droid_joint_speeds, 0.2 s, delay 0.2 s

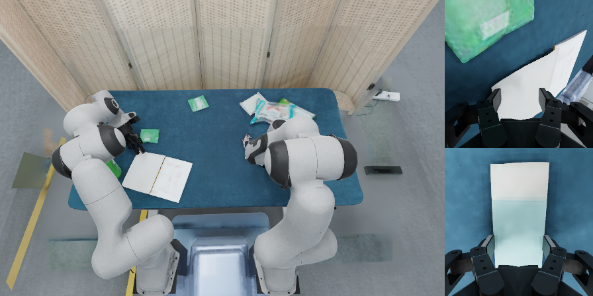R joints 8 17 -7 -148 6 164 65, 443 -250 26, 0 0 -100, -91 42 0, 63. L joints 31 51 -11 -85 -5 89 4, 487 395 36, -57 -47 -67, -21 -71 68, 51. Camera -106 -22 1211, 46 0 -89, 0 -100 0

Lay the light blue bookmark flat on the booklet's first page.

[0.00, 0.07, 0.01, 0.01, 0.01, 0.04, -0.01, 0.51, 0.00, 0.00, 0.00, 0.00, 0.00, 0.00, 0.00, 0.39]
